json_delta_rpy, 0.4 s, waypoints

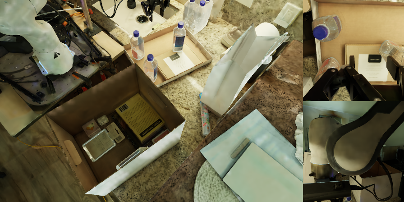R 249 439 254, 1 2 -100, 28 96 2, 56. Camera 756 -140 883, -31 33 -89, 74 68 -1

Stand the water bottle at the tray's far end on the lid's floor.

{"arm": {"position": {"x": 82.6, "y": 92.2, "z": -8.7}, "rotation": {"roll": -1.4, "pitch": 0.6, "yaw": -1.2}}}
